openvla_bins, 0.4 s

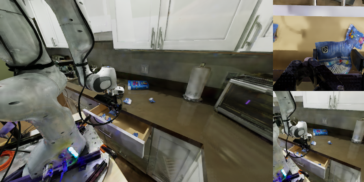R -176 166 668, -2 90 44, -87 -23 43, 63. Camera 448, 1 -89 -45

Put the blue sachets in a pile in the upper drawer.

117 165 154 128 128 128 65
